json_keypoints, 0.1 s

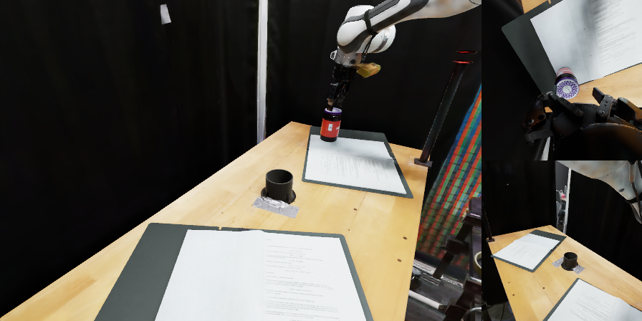R 695 -331 151, 9 2 -100, 4 100 2, 88. Camera 358 661 474, 55 -67 -50, -77 -63 -1
{"arm": {"points": [683.9, -332.5, 270.2, 692.8, -384.4, 149.7, 696.8, -276.9, 151.8]}}

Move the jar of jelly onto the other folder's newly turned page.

{"arm": {"points": [690.6, -344.9, 281.9, 704.8, -398.0, 162.4, 704.1, -290.4, 162.9]}}
